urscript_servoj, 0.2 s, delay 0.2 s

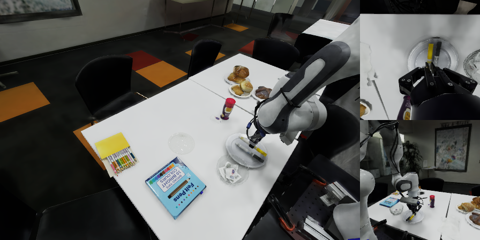R joints 11 20 -8 -154 31 174 -36, 382 -28 39, 0 0 -100, -13 99 0, 14. Camera 248 528 607, 54 -46 -71, -58 -81 8
servoj([0.1912, 0.3465, -0.1431, -2.6943, 0.5353, 3.0362, -0.6243])
rq_move(215)

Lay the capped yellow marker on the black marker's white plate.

servoj([0.1431, 0.4152, -0.0989, -2.6460, 0.5576, 3.0600, -0.6475])
rq_move(255)
